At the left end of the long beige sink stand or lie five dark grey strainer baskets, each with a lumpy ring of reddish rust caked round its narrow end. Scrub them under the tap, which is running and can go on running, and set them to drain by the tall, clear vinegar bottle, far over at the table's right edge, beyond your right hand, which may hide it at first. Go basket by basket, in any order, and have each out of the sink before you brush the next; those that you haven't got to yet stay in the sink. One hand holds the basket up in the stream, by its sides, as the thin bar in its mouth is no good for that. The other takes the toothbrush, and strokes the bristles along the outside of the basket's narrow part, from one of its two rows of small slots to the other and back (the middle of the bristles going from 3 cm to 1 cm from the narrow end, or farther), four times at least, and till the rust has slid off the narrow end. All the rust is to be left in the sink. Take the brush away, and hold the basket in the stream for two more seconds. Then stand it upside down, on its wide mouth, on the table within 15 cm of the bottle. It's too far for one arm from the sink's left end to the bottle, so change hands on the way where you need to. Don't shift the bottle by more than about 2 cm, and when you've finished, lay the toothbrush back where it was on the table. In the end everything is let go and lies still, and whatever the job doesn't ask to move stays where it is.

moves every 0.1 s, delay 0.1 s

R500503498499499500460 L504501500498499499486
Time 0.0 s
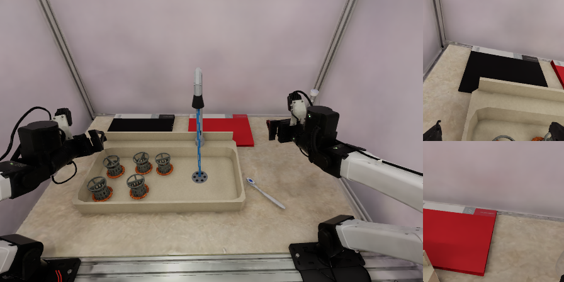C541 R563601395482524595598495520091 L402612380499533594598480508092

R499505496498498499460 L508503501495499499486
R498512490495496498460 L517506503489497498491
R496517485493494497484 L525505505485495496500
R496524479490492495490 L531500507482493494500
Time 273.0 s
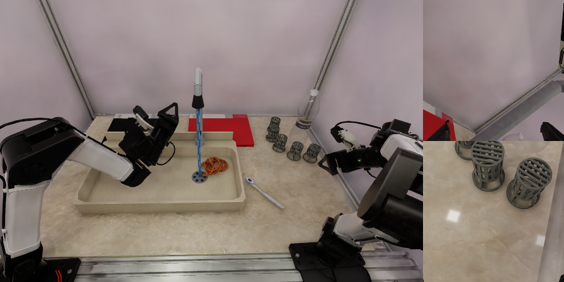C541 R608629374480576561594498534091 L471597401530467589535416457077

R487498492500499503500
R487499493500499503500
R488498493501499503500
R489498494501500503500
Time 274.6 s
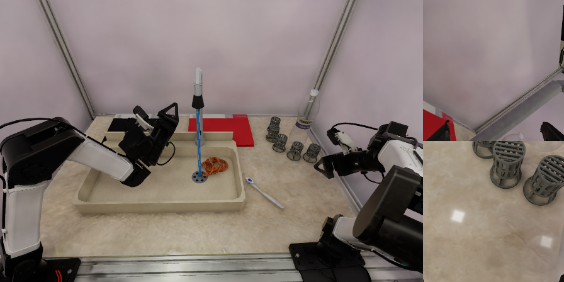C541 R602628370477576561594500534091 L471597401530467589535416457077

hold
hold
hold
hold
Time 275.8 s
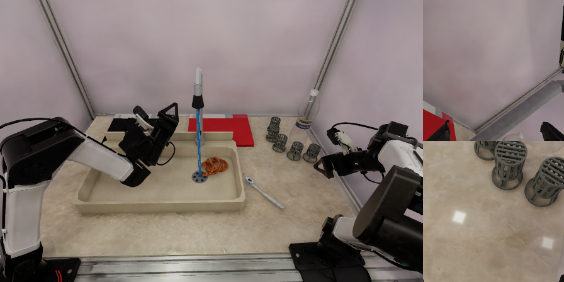C541 R602628370477575562594501535091 L471597401530467589535416457077

hold
hold
hold
hold
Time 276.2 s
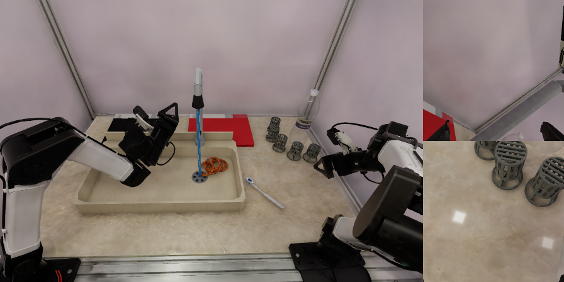C541 R602628370477575562594501535091 L471597401530467589535416457077

done
